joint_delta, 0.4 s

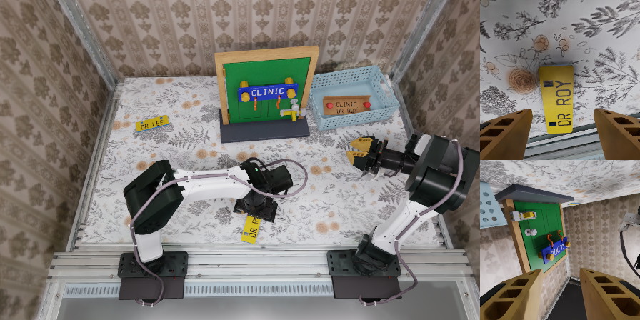R joints -30 104 56 -60 -80 78, 309 -295 144, 45 88 -18, -88 47 12, 38. L joints -66 105 70 -52 -1 -49, 143 0 52, 3 -5 -100, -28 -96 4, 66. Camera -181 22 950, 49 3 -87, 0 -100 -3

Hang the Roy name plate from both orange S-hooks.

R500500500500500500501 L490481518426505478501
